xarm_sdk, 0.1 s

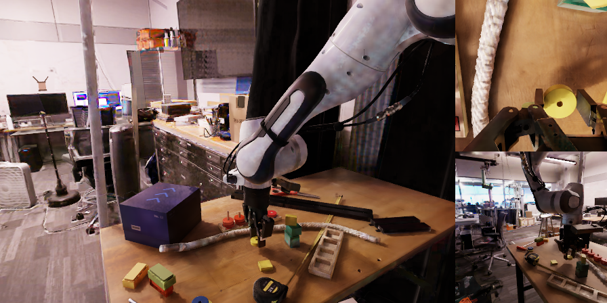R 567 -33 34, -2 1 -100, -94 35 2, 36. Camera 133 471 469, 71 -66 -26, -68 -73 -3
arm.set_servo_cartesian([566.6, -32.6, 33.6, 178.6, 0.0, -110.6])
arm.set_gripper_position(372)

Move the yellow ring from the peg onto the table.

arm.set_servo_cartesian([562.6, -31.9, 20.4, 179.6, 0.0, -111.1])
arm.set_gripper_position(2)
